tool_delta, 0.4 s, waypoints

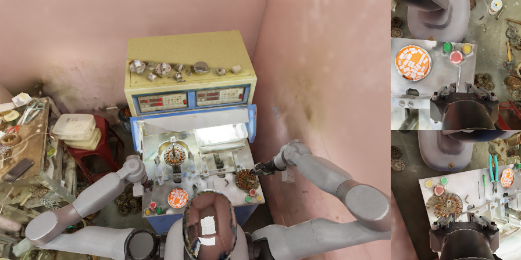R 279 1063 449, -42 90 12, -90 -43 4, 31. L -252 1174 400, 3 100 3, -98 4 -18, 24. Camera 1226, 0 83 56, 100 1 0

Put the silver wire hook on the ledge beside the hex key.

R500499499500500500501 L499498507496502509499
